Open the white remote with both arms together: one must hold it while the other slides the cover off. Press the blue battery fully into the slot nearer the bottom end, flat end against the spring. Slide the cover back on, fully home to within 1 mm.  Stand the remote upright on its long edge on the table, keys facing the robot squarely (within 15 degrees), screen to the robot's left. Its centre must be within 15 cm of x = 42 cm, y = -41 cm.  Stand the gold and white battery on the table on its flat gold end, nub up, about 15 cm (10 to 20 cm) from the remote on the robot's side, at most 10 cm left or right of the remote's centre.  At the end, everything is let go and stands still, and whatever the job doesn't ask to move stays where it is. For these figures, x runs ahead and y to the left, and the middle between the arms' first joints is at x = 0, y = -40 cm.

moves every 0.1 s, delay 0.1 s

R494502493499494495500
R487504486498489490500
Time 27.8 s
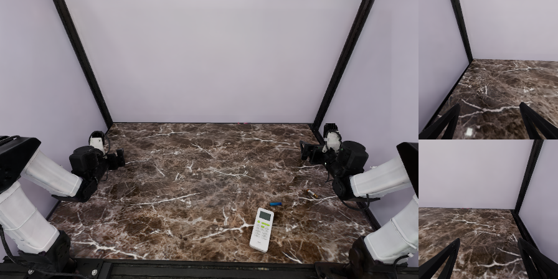C541 R605628396497514599600500503095 L406640399491524597600500509095

R476507473497479481500
R467505463497471474500
R462505457497466469495
R459510455496463467495
R458518453493462465495
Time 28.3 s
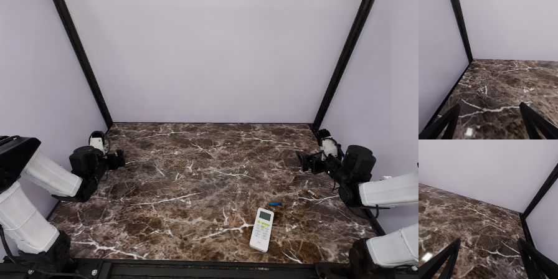C541 R596629386476520595594479528092 L406640399491524597600500509095

R458526450491461465500
R457530448489461465500
R457526448490460465500
R455520449491460466500
R457516449492460466500
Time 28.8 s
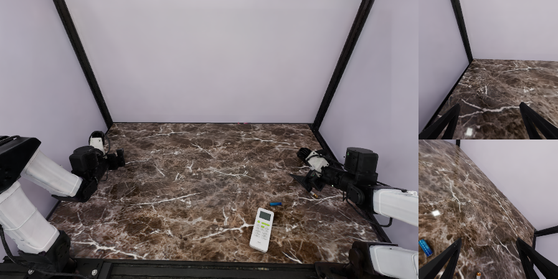C541 R582635369452543576559452565089 L406640399491524597600500509095

R460516447492461467500
R464517447492462466500
R469517448493464465500
R471516449494465465500
R474516451494466465500
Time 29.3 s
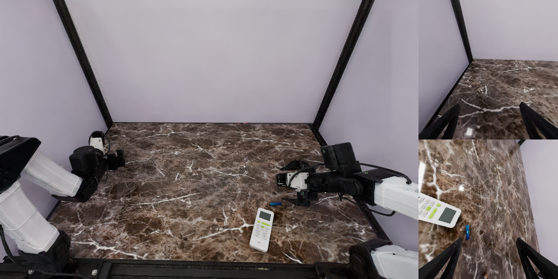C541 R564639351442569544500446584089 L406640399491524597600500509095

R476516452494467464500
R478514454495468464500
R479512455496468465500
R480511457496469465500
R481511458496469466500
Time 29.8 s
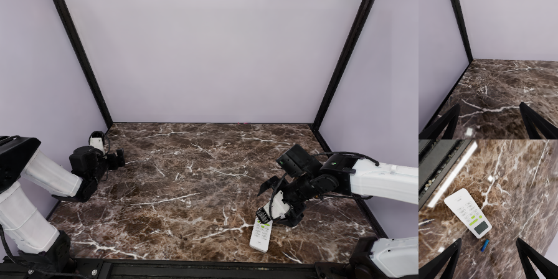C541 R550645333461591514443465574089 L406640399491524597600500509095

R483515460496468466500
R486520461497468466500
R496515474498477474500
R504506486499487483500
R511496497500495492500
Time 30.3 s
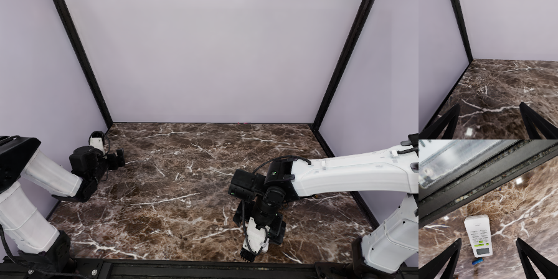C541 R539653319493600500411494546089 L406640399491524597600500509095

R509492501500498495500
R506492501500499497500
R505492501
R504493501
R504496500
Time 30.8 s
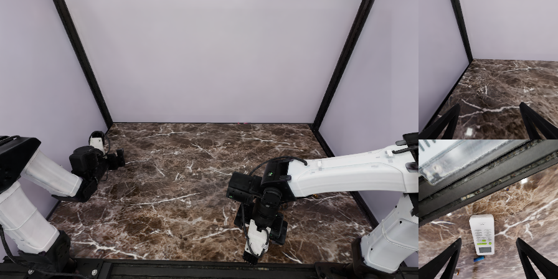C541 R541652319498600500410499544089 L406640399491524597600500509095

R503497500
R501498500
R499498501
R498498501
R498499501
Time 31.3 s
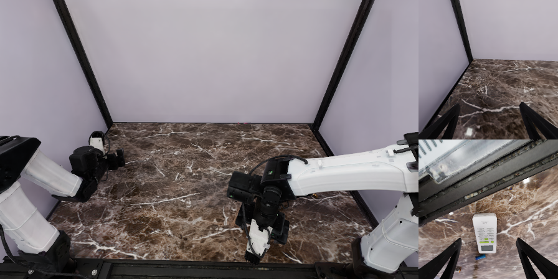C541 R542652318500600499410501543089 L406640399491524597600500509095

hold
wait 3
R501511500500498501500
R504521500500497501500
R507531500500496501500
R512539499500495499500
